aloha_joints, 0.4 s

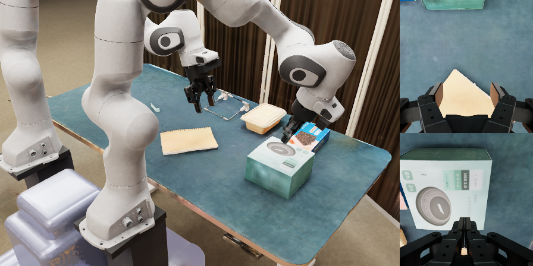R joints -8 8 -33 -126 23 117 -10, 407 -517 192, 1 36 -93, -100 0 -1, 1. L joints -22 12 -23 -126 -16 150 14, 410 -193 187, 0 -31 -95, -100 0 0, 60. Camera -487 -933 807, 64 55 -53, 65 -76 0
[-0.392, 0.213, -0.400, -2.204, -0.281, 2.609, 0.245, 0.70, -0.142, 0.143, -0.574, -2.193, 0.402, 2.036, -0.170, 0.02]

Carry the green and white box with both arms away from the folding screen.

[-0.465, 0.381, -0.389, -2.046, -0.215, 2.652, 0.155, 0.71, -0.218, 0.311, -0.571, -2.034, 0.497, 1.936, -0.274, 0.00]
